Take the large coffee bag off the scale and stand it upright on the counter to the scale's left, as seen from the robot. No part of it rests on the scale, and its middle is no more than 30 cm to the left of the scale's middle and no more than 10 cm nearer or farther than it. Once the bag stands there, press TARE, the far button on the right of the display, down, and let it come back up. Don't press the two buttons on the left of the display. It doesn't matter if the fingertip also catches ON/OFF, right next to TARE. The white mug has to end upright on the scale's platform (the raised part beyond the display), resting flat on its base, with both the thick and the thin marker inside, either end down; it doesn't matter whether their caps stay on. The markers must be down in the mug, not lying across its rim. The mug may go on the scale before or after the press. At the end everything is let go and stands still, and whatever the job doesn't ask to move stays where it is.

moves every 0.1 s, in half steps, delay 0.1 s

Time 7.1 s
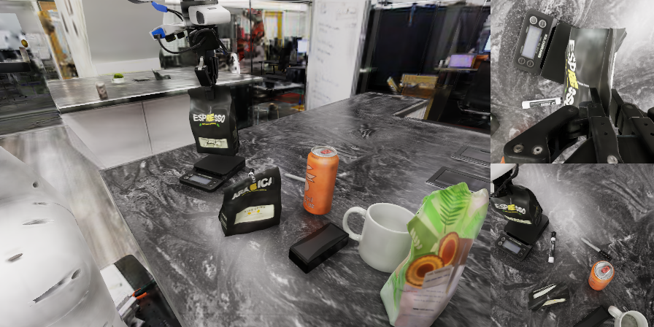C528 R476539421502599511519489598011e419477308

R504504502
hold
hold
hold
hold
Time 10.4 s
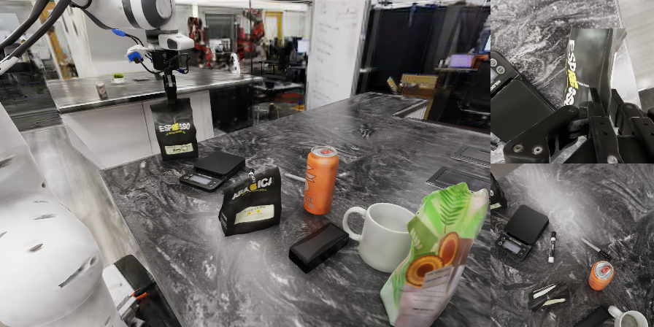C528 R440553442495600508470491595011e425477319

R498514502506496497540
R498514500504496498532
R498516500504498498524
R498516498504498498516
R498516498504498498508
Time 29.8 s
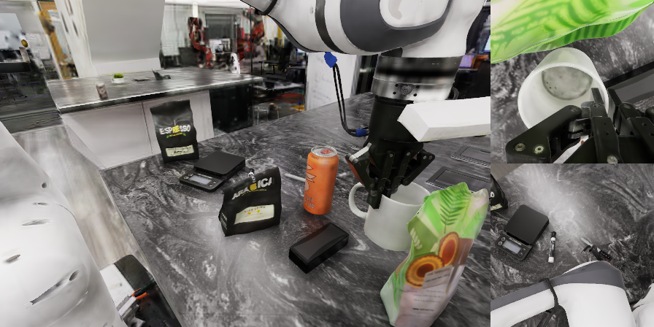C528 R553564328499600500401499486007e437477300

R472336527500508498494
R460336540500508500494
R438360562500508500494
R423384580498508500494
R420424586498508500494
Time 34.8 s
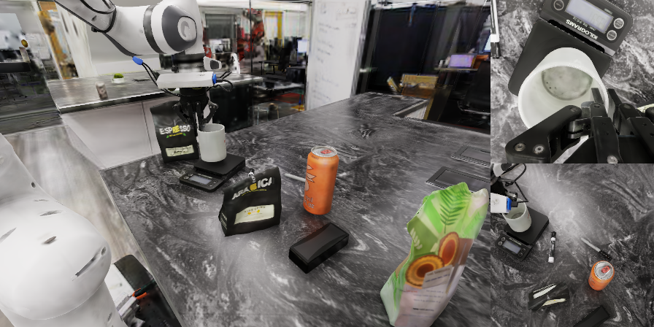C528 R463568420501600498400501507007e424476310

R491518509
R493520511
R493522511
R493518511
R491516509
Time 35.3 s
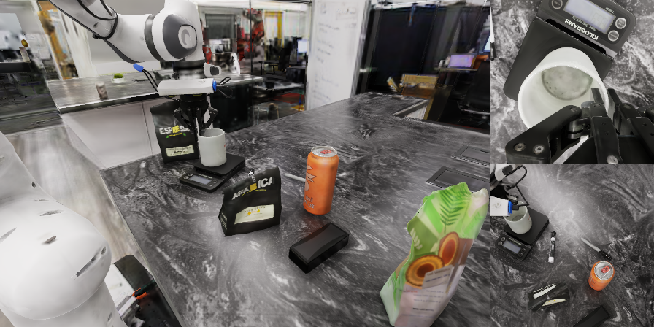C528 R463572420501600498400501507007e425476310

R491512509
R493508507504502502530
R496508504502502502530
R496508504502502502528
R494508503502502502520
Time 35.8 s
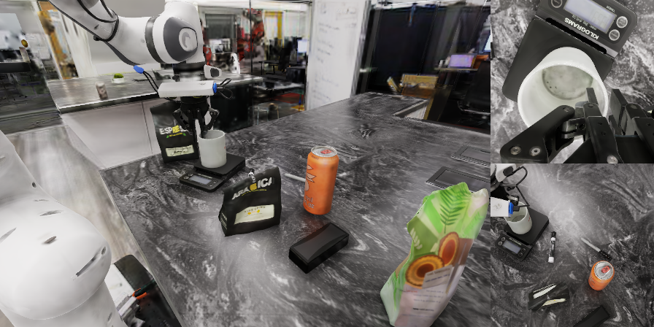C528 R463573421501600499400501507021e425476311

R494508503502502502511
R494508503
R494508503
R496508502
R498506500
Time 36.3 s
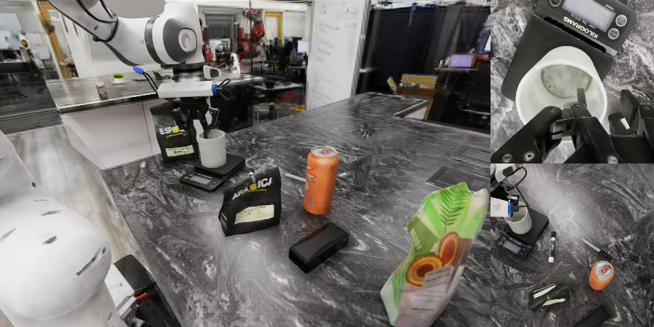C528 R463573421501600499400501507036e425476311

R500504500
hold
hold
hold
hold
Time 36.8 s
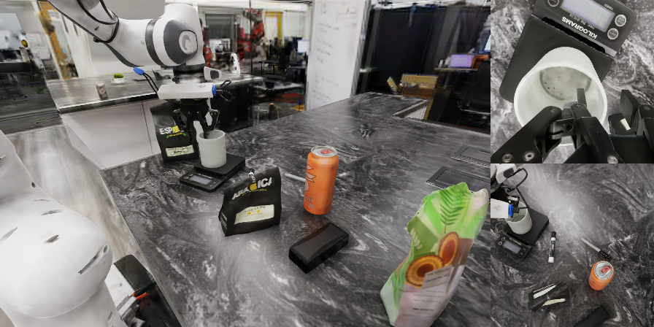C528 R463574421500600500400500508036e425476311

hold
R500474502498500502500
R502448500496500500500
R538424496482500502500
R573408489470500503500
R601420488464500503505
R616442493462498504505
R618464497460498504500
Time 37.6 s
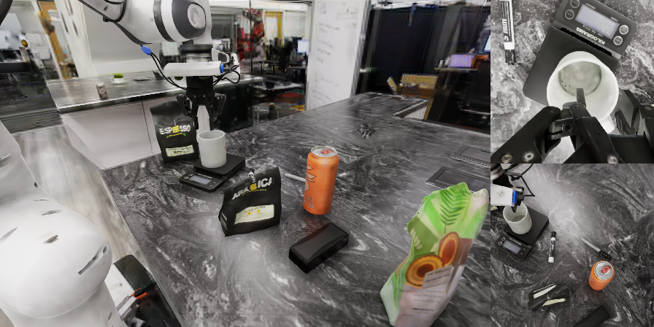C528 R470562419499600490400500510039e428477314

R587480502468498503500
R584488498468498503500
R588492492466498503500
R599492483462498502500
R596512477462498504500
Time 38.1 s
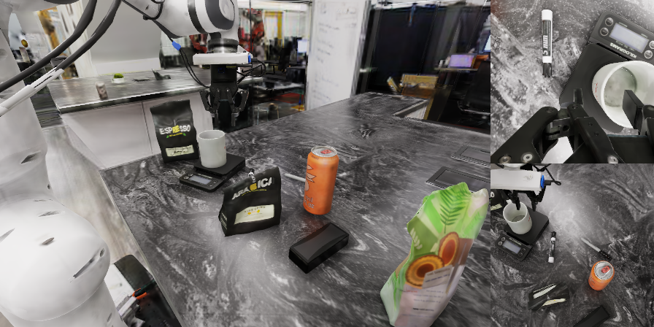C528 R485560418497596472400499510041e439480328

R588534474464498503500
R578552471464500503500
R559562468468500503500
R543562468472498503500
R531554469478498502500
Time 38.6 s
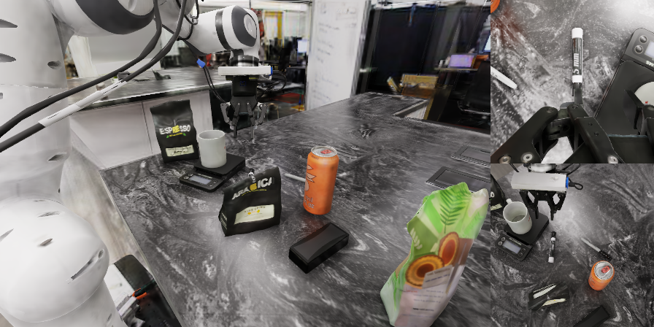C528 R498571413495589455401500510041e448487340

R525540470482498502500
R522520474486498501500
R518514474490498499500
R516510476492498499500
R514510475492498499500
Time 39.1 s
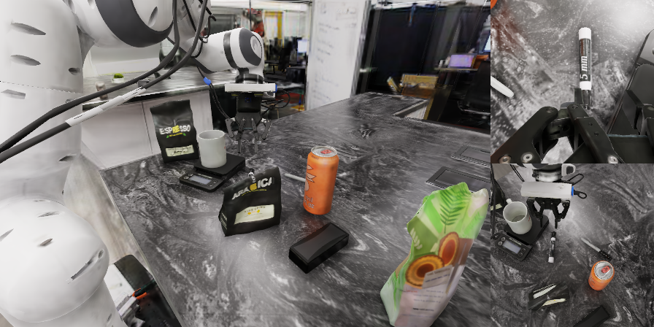C528 R500580411494585448401499510041e451490345

R514512477492498499500
R514512477494498499500
R514514479494500499500
R516514478494500499500
R516514480
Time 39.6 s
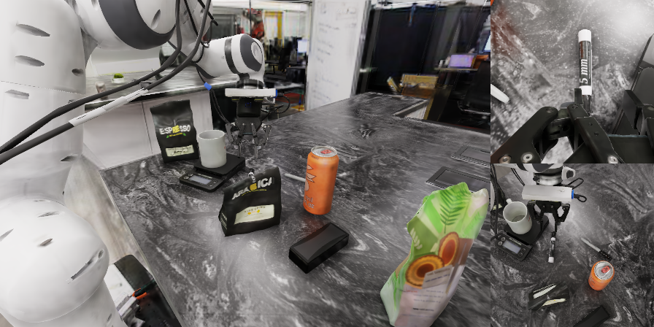C528 R499583409493584446401498510041e451491346

R517508484
R517502486
R517498486
R517496488
R517496488
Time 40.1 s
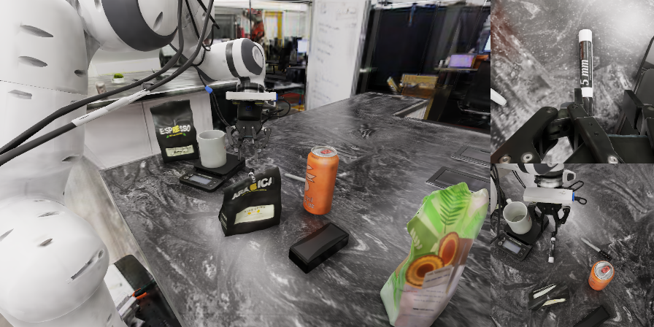C528 R500585408492583445401498510041e452492346

R513496489
R505498493
R500498496
R496498498
R496498500
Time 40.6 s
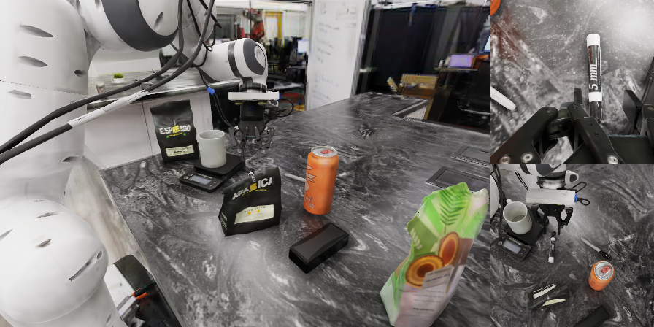C528 R502585407493583444401499510041e452492346

R496496498
R498496498
R500496498
hold
hold
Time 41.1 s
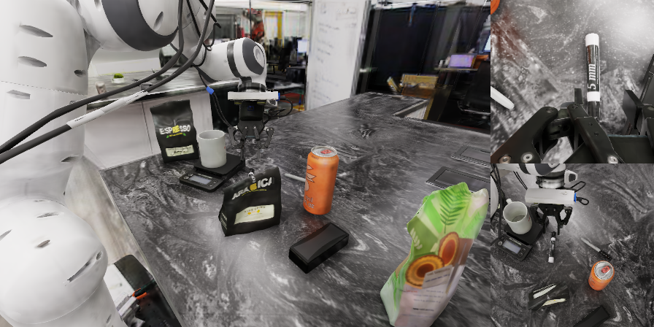C528 R502585407494583444400499510041e452491346

hold
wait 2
R502520496
R505538491
R505550486
R504552484
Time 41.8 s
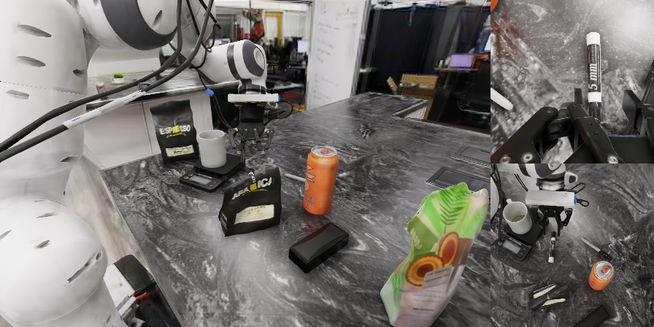C528 R502587406494583444400499510041e452491345

R503548486
R503542490
R503532494
R504524498
R504518502
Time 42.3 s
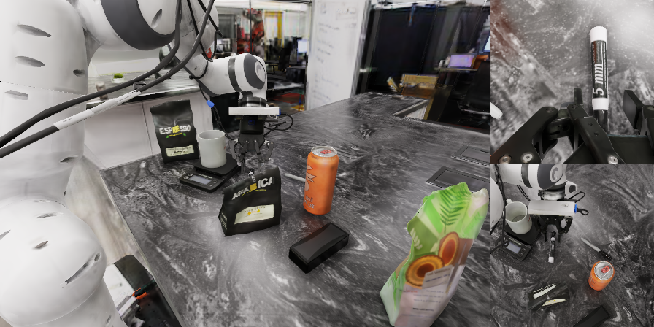C528 R502595404494583444400498509041e453491345

R504516504
R506512503500502498460
R506510503500502498460
R506508503498502498462
R506506503498502498471
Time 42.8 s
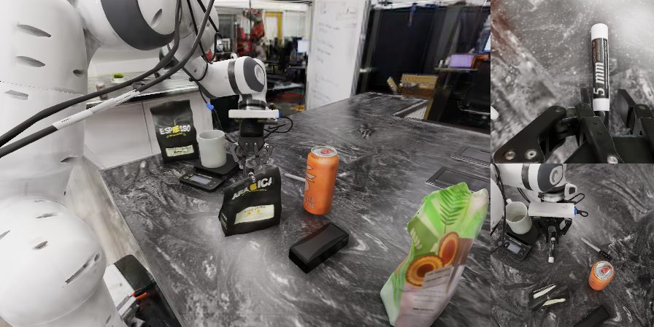C528 R501596403494583445400499509025e453491345

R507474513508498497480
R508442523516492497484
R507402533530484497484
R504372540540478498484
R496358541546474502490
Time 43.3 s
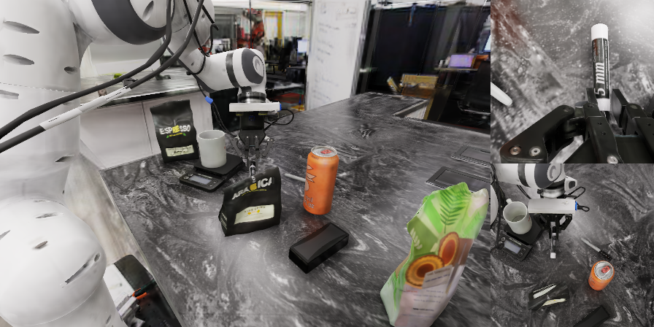C528 R504589407498587451400500504017e450489341

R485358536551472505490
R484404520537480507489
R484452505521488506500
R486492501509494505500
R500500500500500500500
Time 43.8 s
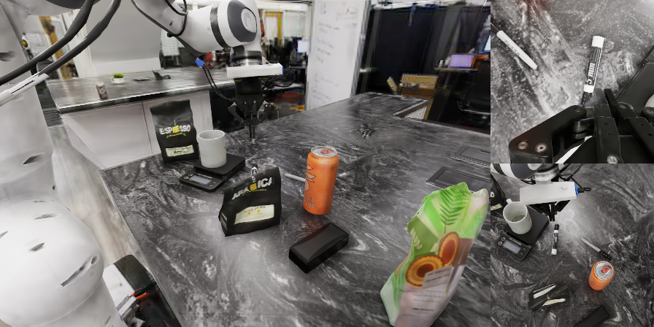C528 R503568412504596473400502492000e442481328

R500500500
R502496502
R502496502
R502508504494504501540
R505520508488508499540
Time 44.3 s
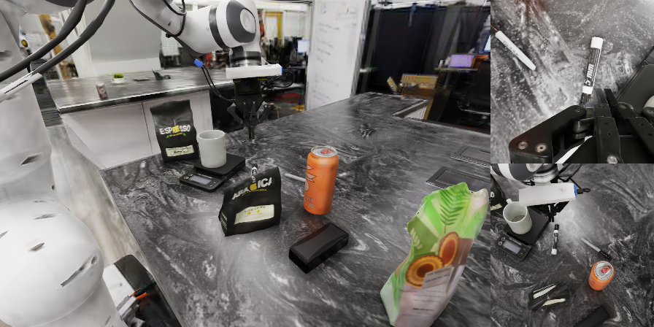C528 R503568412504596472400502492002e442481328

R507540511476512500537
R508558517466518503529
R510570525460520506521
R511578533458522506513
R513578531462520506505
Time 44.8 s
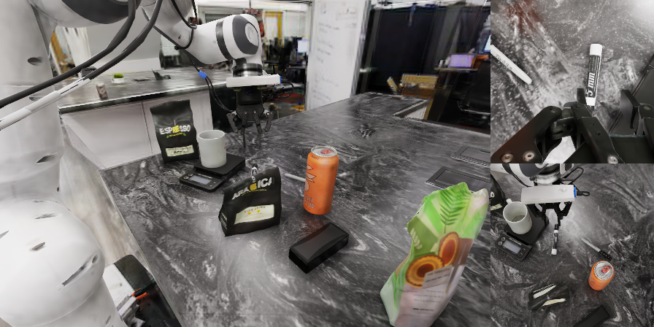C528 R504576411502591459400502500039e447485336

R511576527466518505500
R507566515476512504500
R507558505484508503500
R504544498490504501500
R502534496494504501500
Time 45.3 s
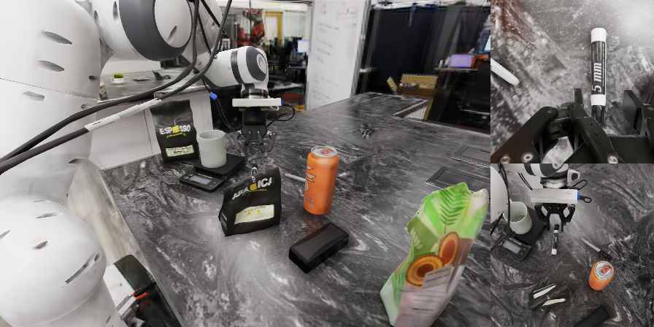C528 R505592413495584446400499508041e455495349

R502524500
R502520502
R502518502
R502518502
R502516502498500498460
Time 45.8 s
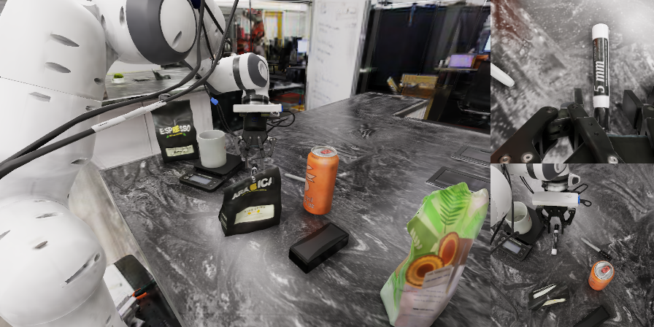C528 R505595412494583445400499509041e456496350

R502512502498500498460
R502510502498500498463
R502508502498502498471
R503476512506496497480
R504442522514492497484
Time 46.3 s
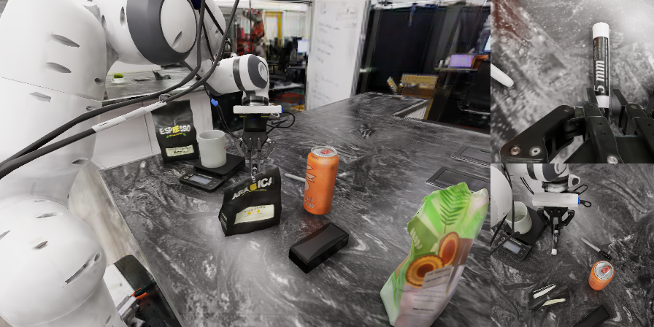C528 R505596412495583445400499509017e456496350

R497404532528484497484
R489372537538476498484
R471362535544472502490
R452368527549472505490
R455414508535478507490
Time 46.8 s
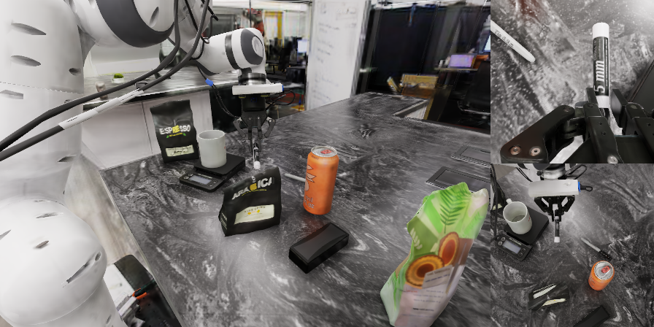C528 R506579420502592461400502499017e451490343

R465456493521486506490
R479490488509492505490
R485508493505496506490
R490510497503496508490
R490504499503496506490
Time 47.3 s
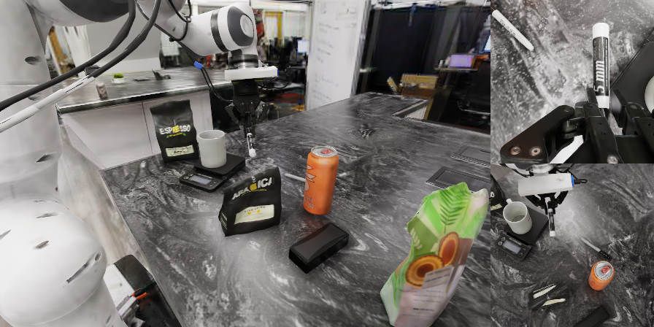C528 R502571420505596471400502492017e444483334

R492498501503498506490
R494494501
R496494500
R498494500
hold
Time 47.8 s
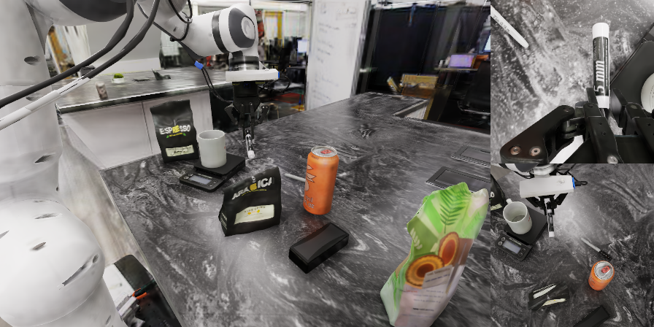C528 R501571420502596473400500491017e445483334

hold
hold
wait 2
R496484500506496501490
R492468503514492501490
R476446506526484504490
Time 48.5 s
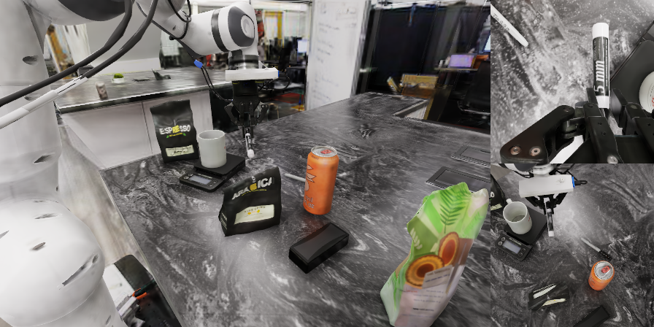C528 R500570421502597474400499490017e444483332

R463430510536480503490
R447422509543476504490
R438424508543476506490
R430430507543474506490
R430436509543474508490
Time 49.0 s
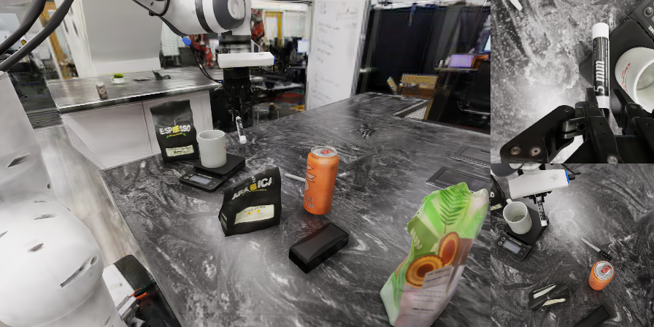C528 R492557425499600497403498477017e436478321

R429442511543474510490
R431444511543476512490
R433450510543476514490
R433454510543476514490
R434468508542474516490
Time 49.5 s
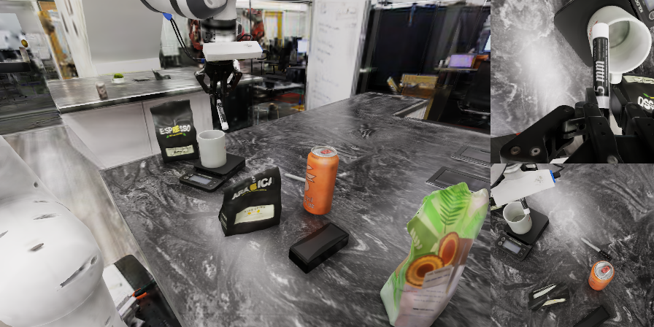C528 R478545428488597524408498461017e426476308

R436480506542474516490
R453520494538476517490
R466556485536478517490
R480558484525484512490
R494568482517488508490
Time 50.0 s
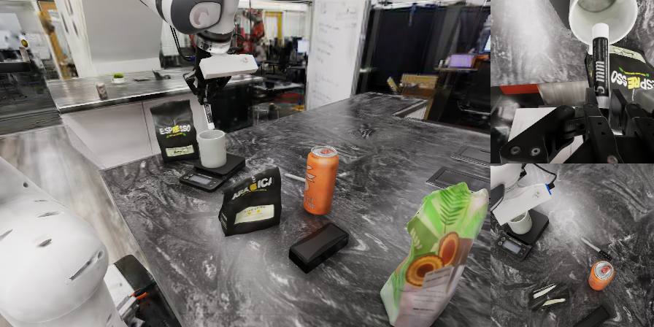C528 R469546428473586543415499448017e422477299

R502562484513492505490
R505558487510494503490
R505550489508496501490
R502534496506496501490
R500526500506496501490
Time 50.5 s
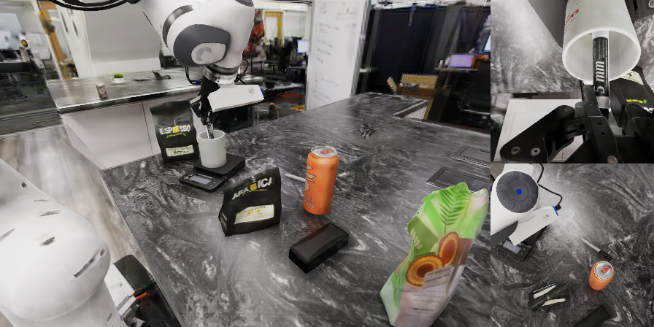C528 R470559423469583546417499445017e422477297

R502520504506496501490
R503518506504496502490
R503516506
R503516508
R505516510
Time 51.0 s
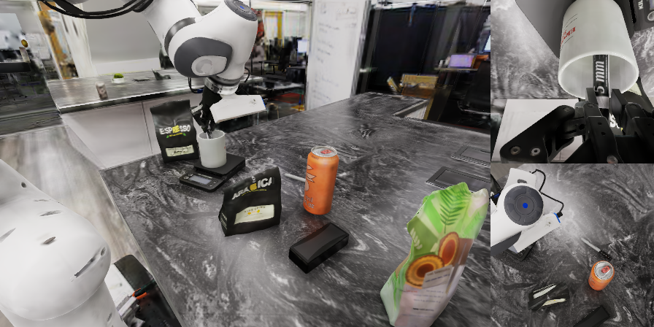C528 R470563421467582547417499444017e423477297

R505518512504498502490
R505516512
R503512514
R503506514
R501500516
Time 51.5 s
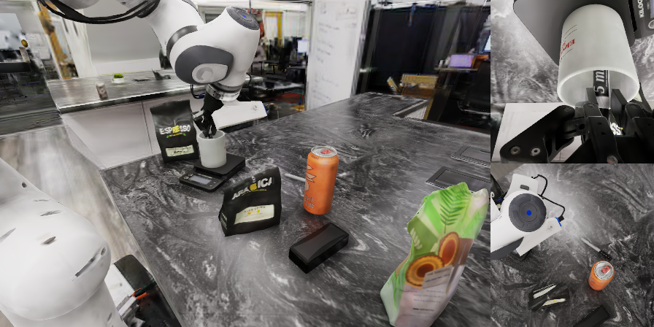C528 R471566420467582547417499444017e423477297

R501498516
R501498516
R501498516
R501498514
R503498512
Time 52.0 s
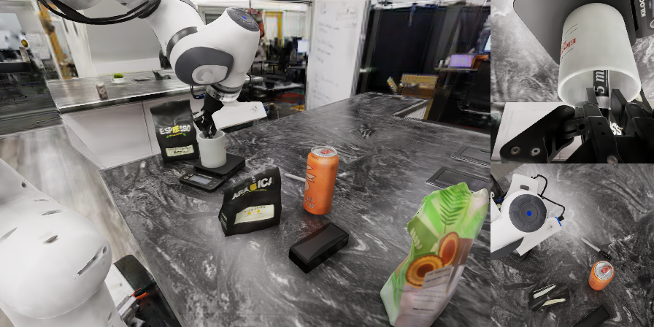C528 R471567421467581548417500444017e424477297

R503498510
R505496508
R503496506
R502496502
hold
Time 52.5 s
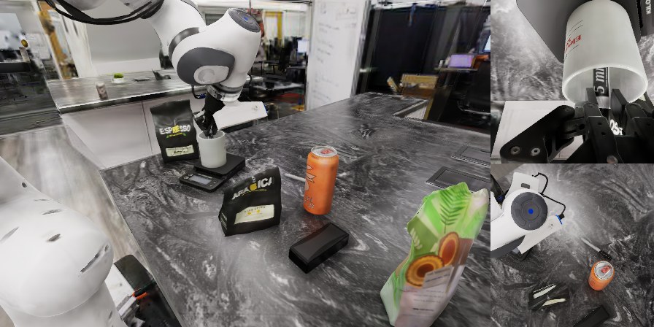C528 R471566422467581548418500443017e425476298

hold
hold
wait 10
R498500498500498500516
R498500498500500500516
R500500498500500500516
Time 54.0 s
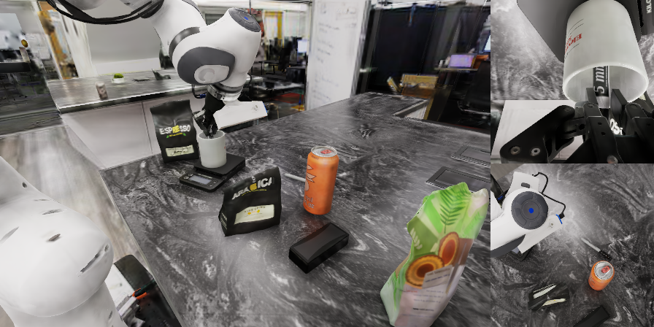C528 R471566422466581548418500443020e425476298

R500498498500500500509
R505474491495498494500
R510450483489496491500
R534446475476494482500
R553452469468494475500
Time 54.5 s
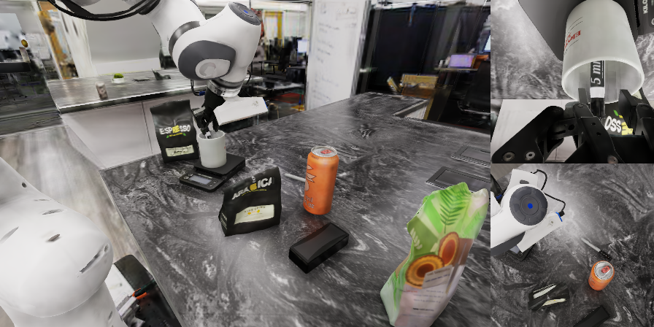C528 R472563421467583545419500441033e425476298

R570476471461494470500
R576500477459494468500
R581520484457492468500
R586534492455492468500
R590542496457492466500
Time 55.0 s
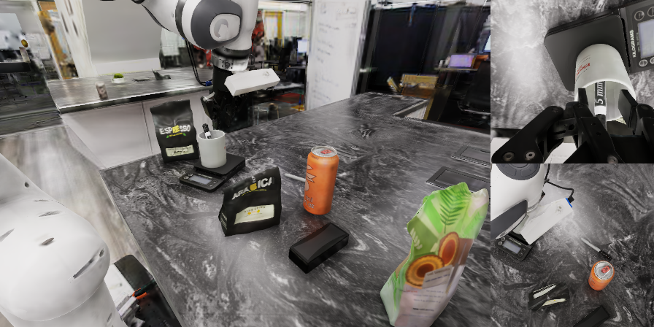C528 R483559413482596524423501436033e425476301

R592544497457492466500
R592544497459492466500
R592544497460492464500
R592544497460492464500
R590544498462492463500
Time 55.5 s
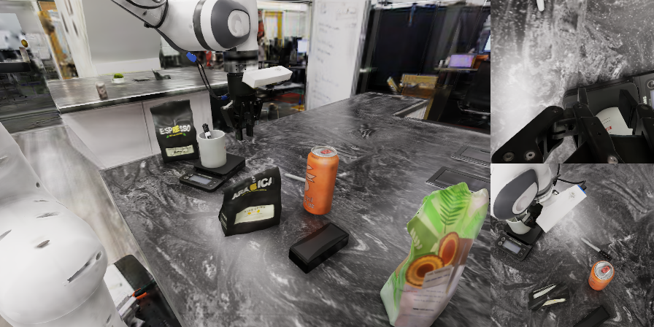C528 R500567409503600497428500430033e432477312

R588546500462492463500
R588546500464492461500
R589548502466492461500
R583546502468492463500
R559534509477494472500
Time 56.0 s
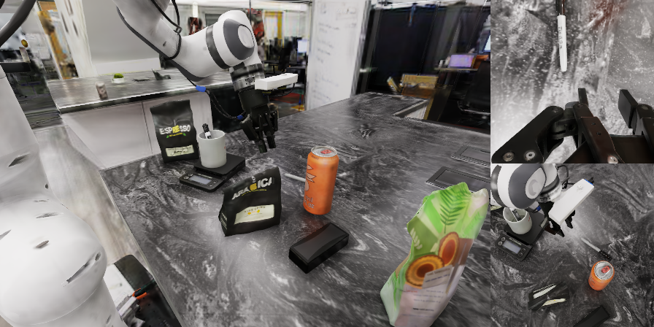C528 R517575404528593474433499426033e438479322

R551528511482494476500
R545522514484494475500
R541520512486494477500
R534520515486494479500
R520516518491496485500
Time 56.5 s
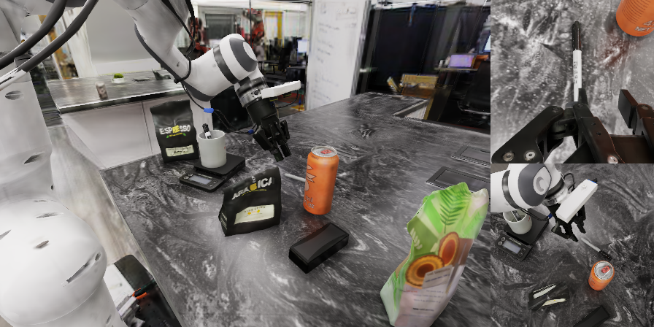C528 R527580401542583464436499423033e442481328

R516514521493496487500
R512512521495498486500
R512512521495498486500
R512514521495496486500
R512514521495496488500
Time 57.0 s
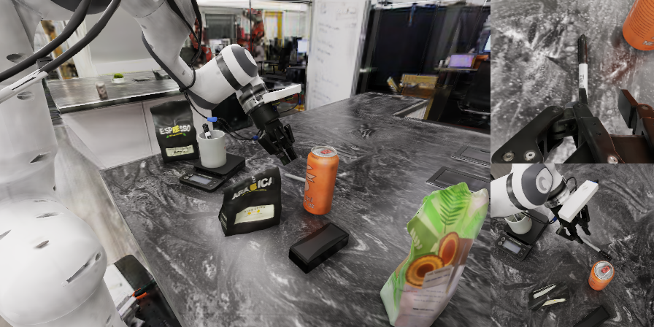C528 R531582400547578460437498422033e444482331

R512514521495496488500
R506512522497498490500
R502508522499498492500
R498506522499498494500
R496504522
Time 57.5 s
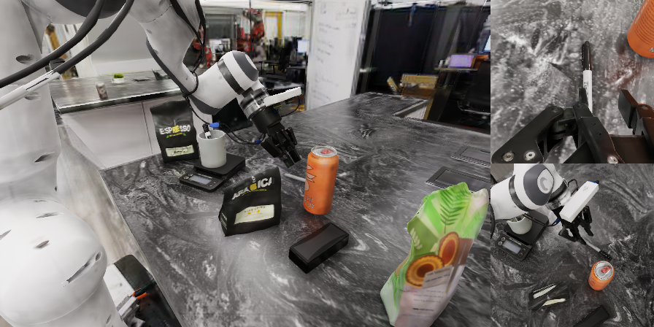C528 R534584400551575458438498422033e445483333

R494504523
R494506525
R494506521
R497506514
R501502506
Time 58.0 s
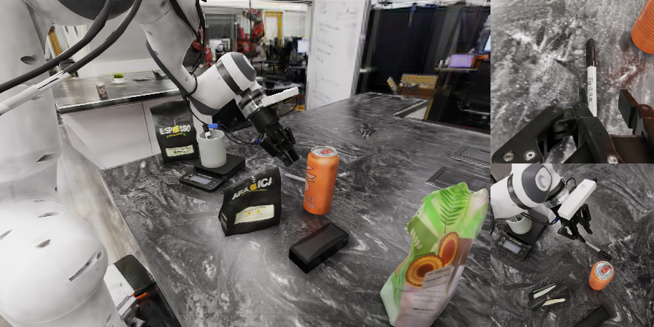C528 R533584402552574458438499421033e445483334

hold
hold
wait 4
R505518493
R513536491502498500500
R517550488
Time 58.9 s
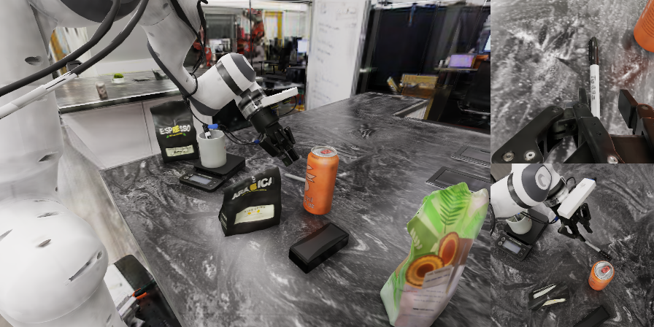C528 R533585403553574458438500421033e446484335

R519558488
R515558491
R513552493
R510542495504496502500
R506532497504496502500
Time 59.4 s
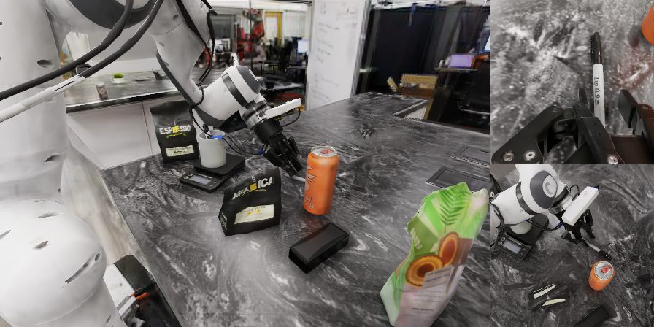C528 R536592401553573457438499422033e449486337

R504526500504496502500
R502522500506496501500
R502518500506496501467
R502516498506496501467
R502512498506498499470
